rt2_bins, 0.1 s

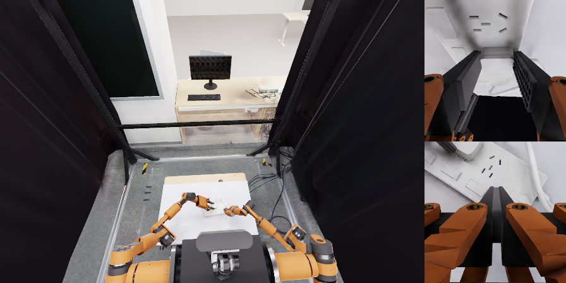R 442 -88 66, 38 29 -88, 60 -80 0, 0. L 485 10 47, 3 -63 -78, 100 5 0, 34. Camera -52 39 1511, 65 -3 -76, -5 -100 0

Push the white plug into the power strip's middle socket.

0 129 115 139 128 128 128 255 125 128 128 130 130 128 255
